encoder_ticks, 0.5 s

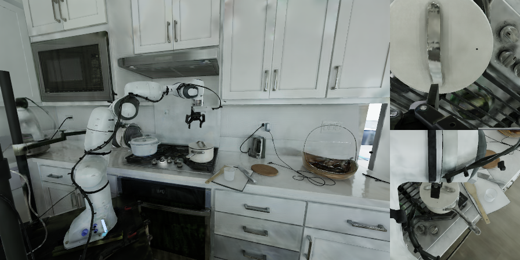R joints -8 14 10 -72 7 88 -80, 630 39 312, 4 16 -99, -99 17 -1, 87. Camera 55 -817 473, 55 82 -17, 83 -56 0
1951,2211,2165,1226,2124,3054,1141,87

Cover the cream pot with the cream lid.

1939,2203,2176,1222,2128,3044,1134,87
